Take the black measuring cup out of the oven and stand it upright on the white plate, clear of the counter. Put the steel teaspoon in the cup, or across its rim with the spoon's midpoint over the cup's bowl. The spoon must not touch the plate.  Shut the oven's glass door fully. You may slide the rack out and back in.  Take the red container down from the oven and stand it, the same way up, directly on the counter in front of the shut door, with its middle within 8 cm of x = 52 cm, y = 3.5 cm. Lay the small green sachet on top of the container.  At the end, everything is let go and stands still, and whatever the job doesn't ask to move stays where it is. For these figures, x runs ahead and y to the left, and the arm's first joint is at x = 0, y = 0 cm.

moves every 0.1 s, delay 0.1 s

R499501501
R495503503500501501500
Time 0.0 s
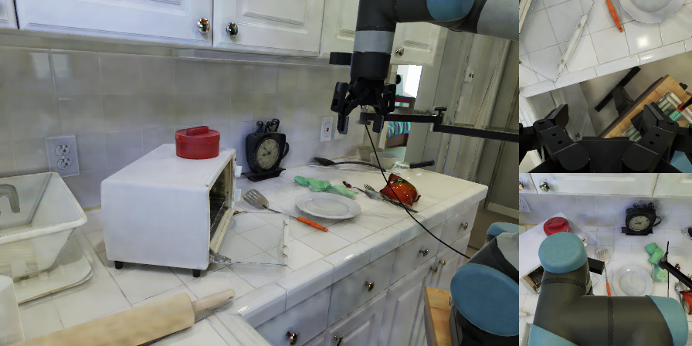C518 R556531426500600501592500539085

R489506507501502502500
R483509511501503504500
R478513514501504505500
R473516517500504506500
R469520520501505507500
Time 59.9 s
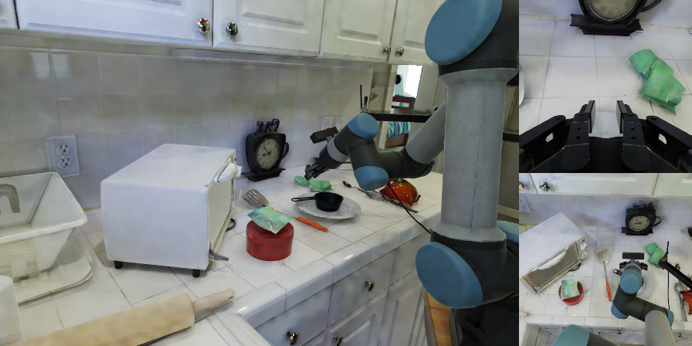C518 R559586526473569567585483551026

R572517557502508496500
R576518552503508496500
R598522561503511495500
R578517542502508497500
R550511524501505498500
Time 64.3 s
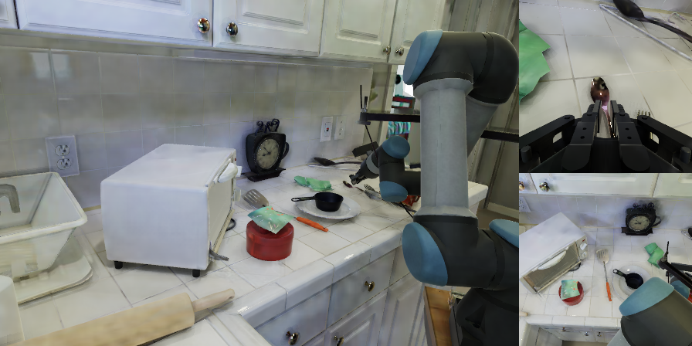C518 R599599554486564575590476537016

hold
hold
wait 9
R500501501499501500500
R501503502498501500500
R501504502497501501500
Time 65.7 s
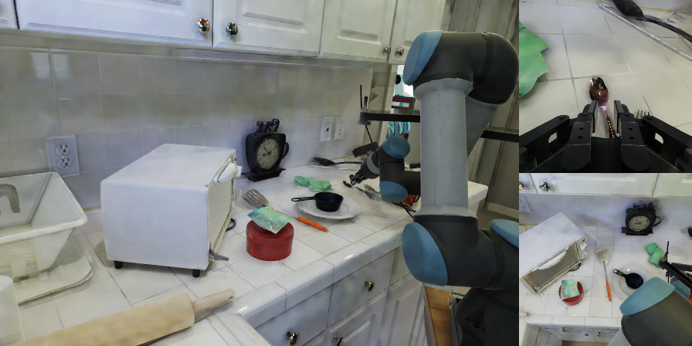C518 R599599555487565575590476536020

R501504502
R500503501
R500502501499500500500
R500503501
R500503501
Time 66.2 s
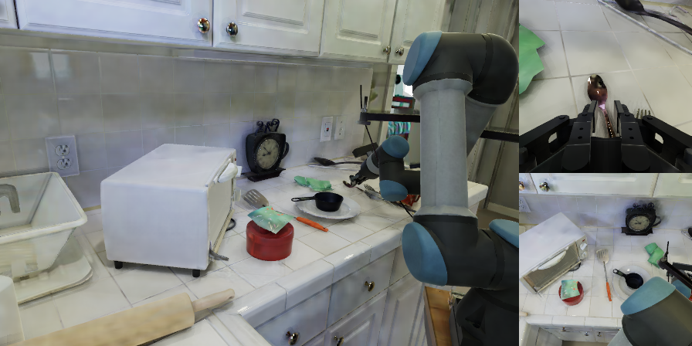C518 R600601556487567573590477537020

R500503501499500500500
R500502501
R500502501
R500503500
R500503500
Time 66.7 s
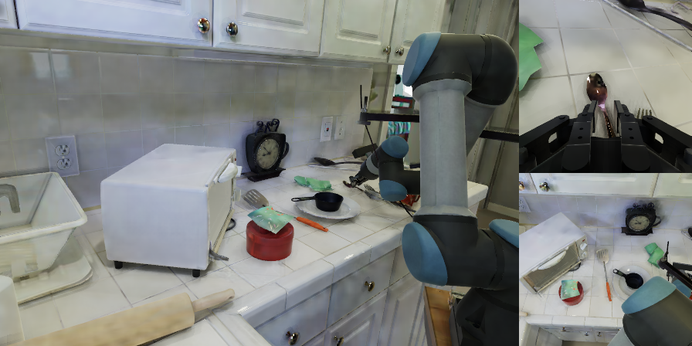C518 R600602556487567573590478537020

R500503500
hold
R500502500
R500502500
R500503500
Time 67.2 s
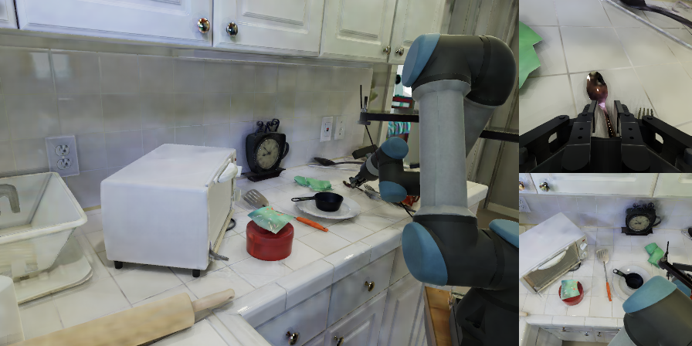C518 R600603556487567573590478537020

R501503500
R500502500
hold
R500502500
R500502500
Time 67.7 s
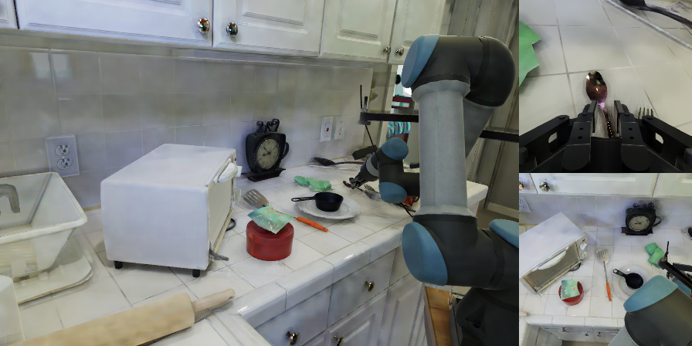C518 R600603556487567573590477537020

R500502499
R500502499
R500502499
R500502499
R500502499
R500502499
R500502499
R500502499
R500502499
R500502499
R500502499499500500480
R500502499499500500480
R500502499499500500480
R500501499499500500492
R500501499499500500492
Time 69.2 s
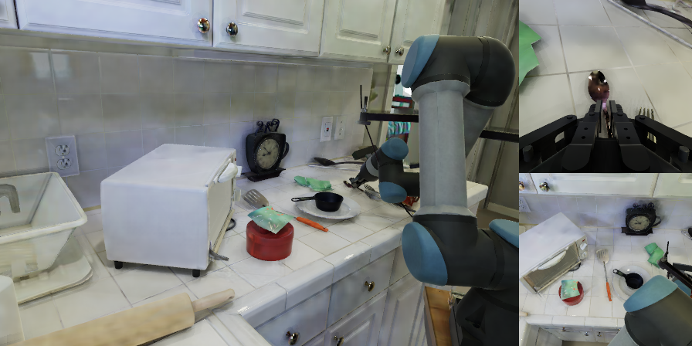C518 R600603557487567573590478537008

R500501499499500500492
hold
hold
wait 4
R501498498504500503492
R501495498507500507492
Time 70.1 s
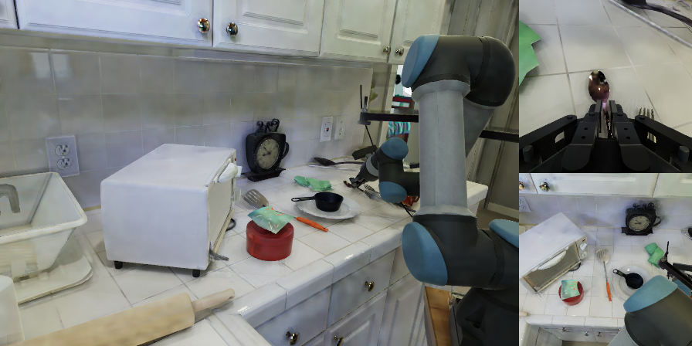C518 R600603557487567573590478537008

R500492498509500509493
R499492500508500508493
R495494503505500505493
R492497506502500502493
R493499506
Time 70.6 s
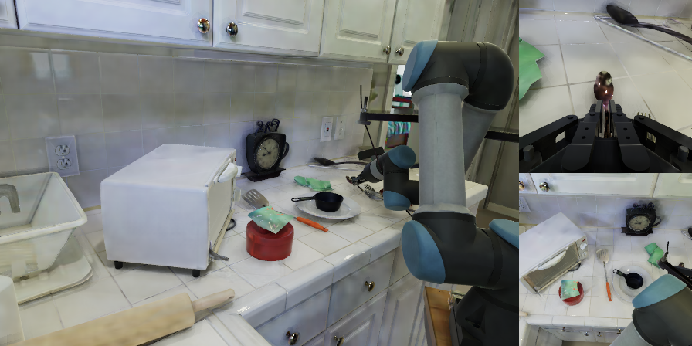C518 R599600558480557580592483535007

R493499506
R492499506
R491498507
R491496507499500499493
R490493507498500498493
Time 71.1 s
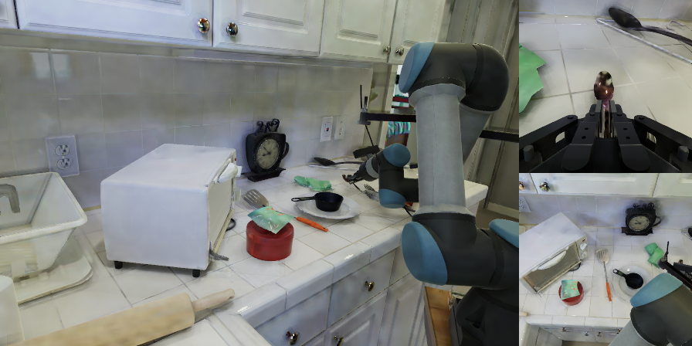C518 R597600560481557580592483534007

R491489505495500496493
R494485503494499494493
R497483502493499493493
R497483502494499494493
R497488501496500496493
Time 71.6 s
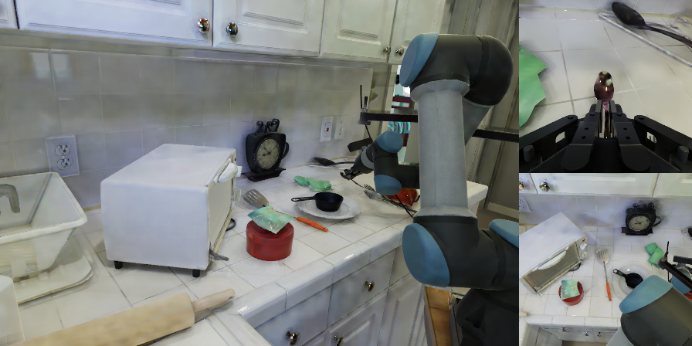C518 R595596562486567573591479537007

R497492500
R497495500
R497495500
R497495500
R498497500
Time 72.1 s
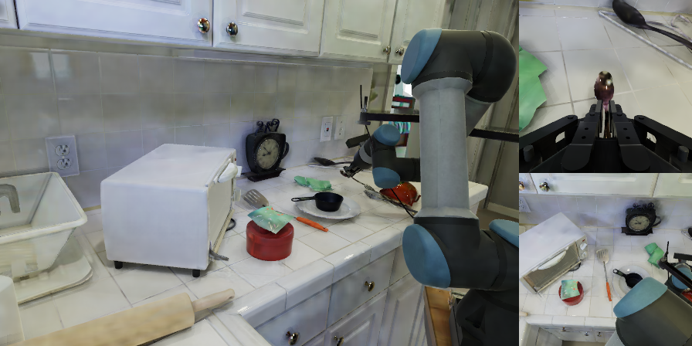C518 R595594562487568572590478537007

R499498500
hold
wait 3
R489496487500499500493
R463488455499496500493
R435481410498493499493
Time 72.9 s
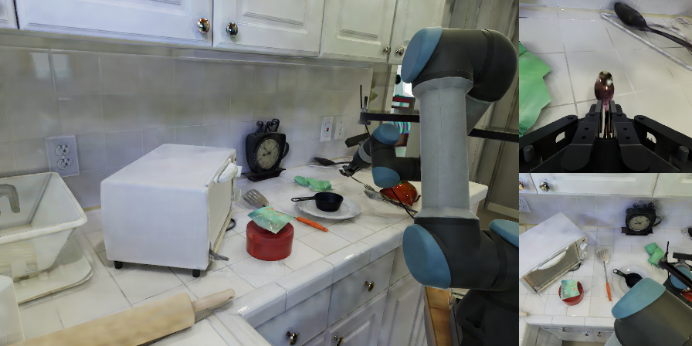C518 R592593560486568572590478538007

R422479373497491498493
R450488409498494498493
R462493408498494498493
R472498412498494499493
R474498408498493499493
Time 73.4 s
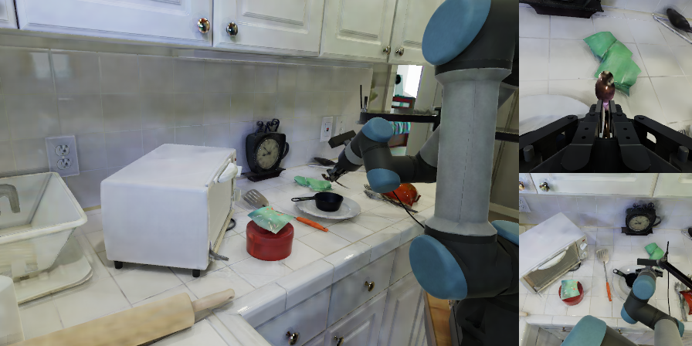C518 R567586517480570568585477548007

R490501457499497499493
R499502489
R500503499
R501502499
R501502499
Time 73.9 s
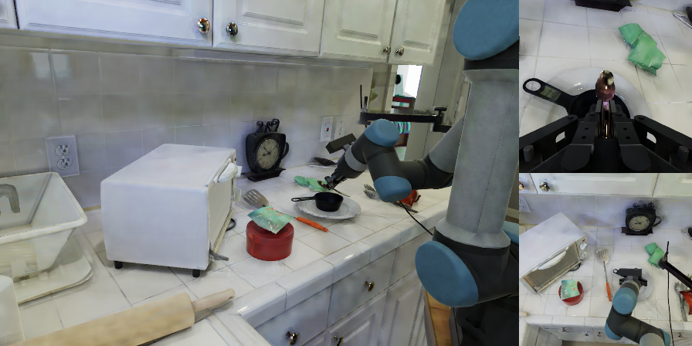C518 R562586500478571567582476552007

R501502500
R501502500
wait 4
R497504503
R494507506
R492509509
R492508509
R493507508
R494506507
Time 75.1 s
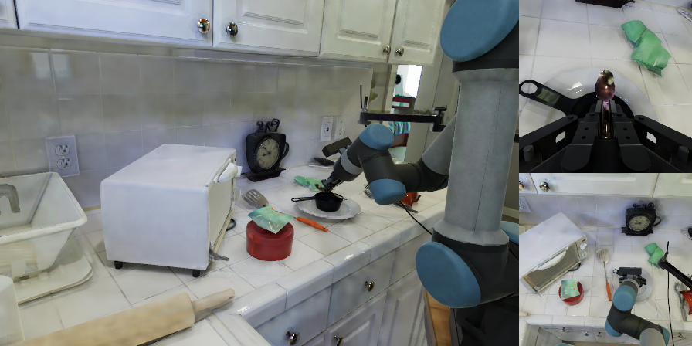C518 R560590503479572566582477552007

R496505504
R497505503
R498502501
R498501500
R498500500501500500517
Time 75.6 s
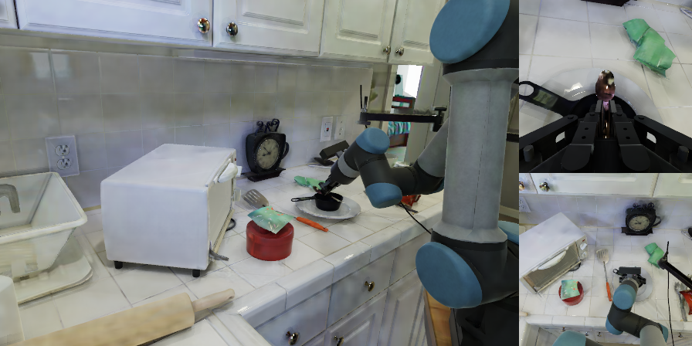C518 R559592504479572566582477552007

R498500500501500500517
R499500500500500500517
R499499499500500501509
R500496497
R501492494
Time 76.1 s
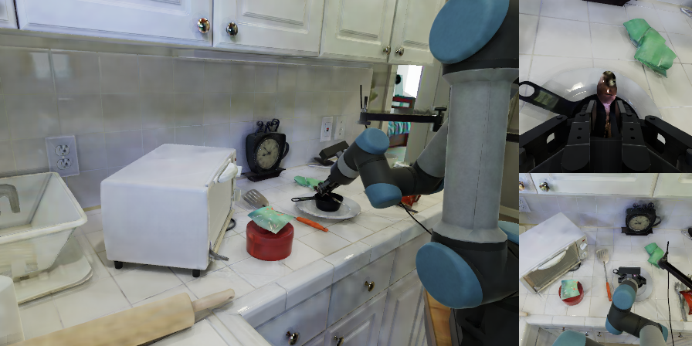C518 R559592504478571567582477552023

R502489494500500500511
R502487494500500500511
R502486496500500500523
R501485497500500500514
R501485498500500500526
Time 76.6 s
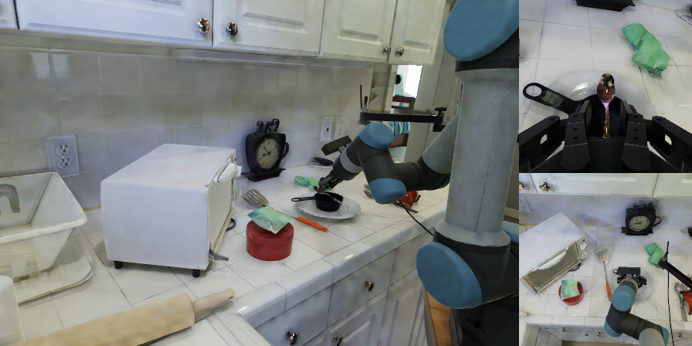C518 R559587501478571567583477552045

R501485499500500500515
R501485499500500500526
R501485500500500500515
R501484500501500500525
R501485500501500500514
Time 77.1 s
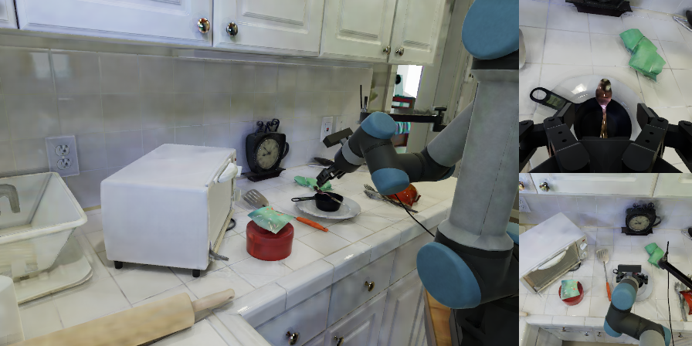C518 R560581500478572566582477552073

R501490500501500500512
R500494501
R500498501
R500498501
hold
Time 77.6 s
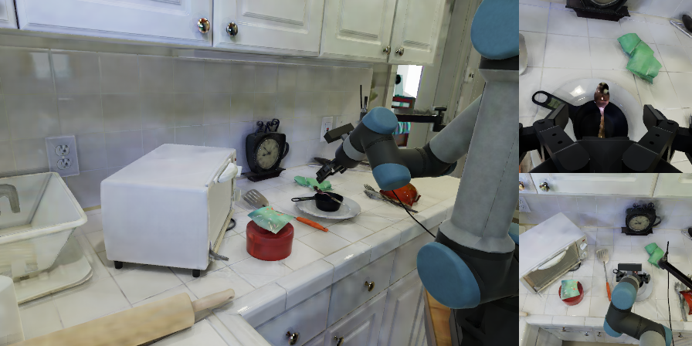C518 R560578500478571567583477552085

hold
hold
hold
hold
hold
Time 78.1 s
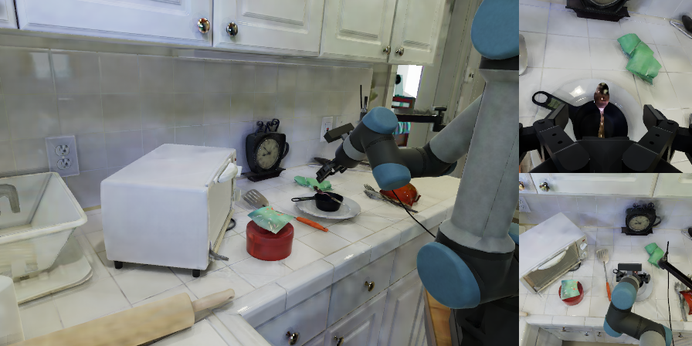C518 R560578500478571567582477552085

hold
hold
hold
hold
hold
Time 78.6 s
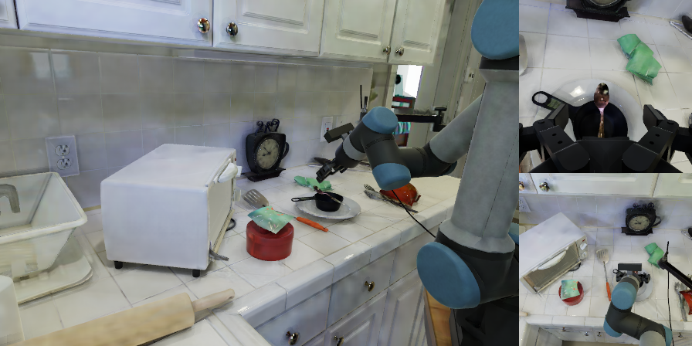C518 R560578500478571567582477552085

done
